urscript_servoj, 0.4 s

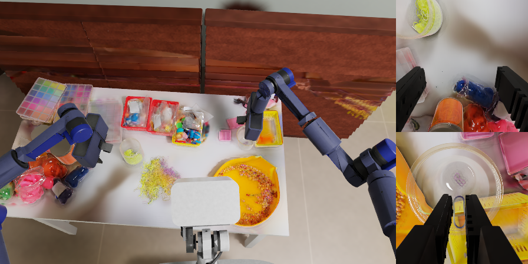R joints 21 80 34 -52 55 94 -47, 617 -199 126, 1 5 -100, 98 -18 0, 9. L joints -32 59 -17 -91 -80 98 46, 510 330 202, -1 -4 -100, -98 22 0, 50. Camera 79 13 1216, 44 -1 -90, -4 -100 0
servoj([0.3607, 1.3985, 0.6007, -0.9119, 0.9517, 1.6339, -0.8197]) # right
rq_move(228) # right
servoj([-0.5501, 1.0267, -0.3004, -1.5818, -1.3907, 1.7115, 0.8032]) # left
rq_move(101) # left

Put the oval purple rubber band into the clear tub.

servoj([0.2511, 1.4317, 0.6278, -0.8215, 0.8638, 1.5135, -0.8796]) # right
rq_move(255) # right
rq_move(100) # left
